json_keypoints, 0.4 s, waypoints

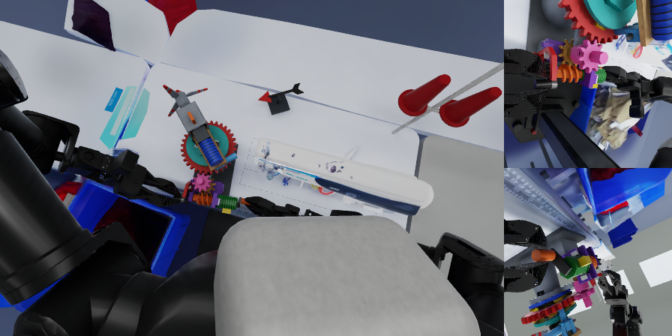R 197 83 64, 14 98 -11, 42 4 91, 19. L 151 288 140, -11 -74 -67, -96 -9 26, 15. Camera 149 58 863, 20 5 -98, 24 -97 0
{"right": {"points": [180.6, -35.4, 76.6, 189.0, 82.0, 46.3, 205.2, 83.5, 81.6]}, "left": {"points": [164.7, 376.7, 219.7, 134.5, 286.9, 144.1, 168.0, 290.0, 135.1]}}

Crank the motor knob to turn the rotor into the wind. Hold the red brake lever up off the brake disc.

{"right": {"points": [197.6, -33.7, 95.1, 209.7, 84.0, 72.2, 219.4, 84.8, 93.5]}, "left": {"points": [164.5, 376.8, 219.7, 141.6, 287.6, 142.2, 160.9, 289.3, 137.0]}}
